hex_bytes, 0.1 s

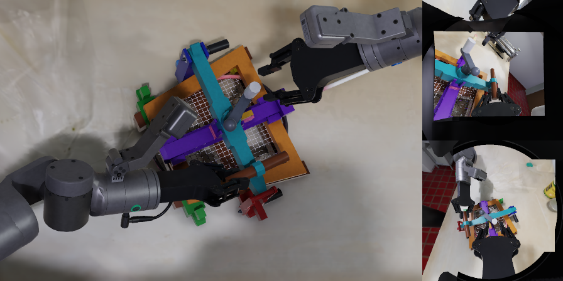R 206 643 246, -69 71 -12, -18 -2 98, 32. L 177 717 118, 95 28 16, 31 -69 -65, 17. Camera 848, 18 96 23, 98 -18 0

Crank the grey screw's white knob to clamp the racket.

8078058047F980A8008A0800800800800800800F8E
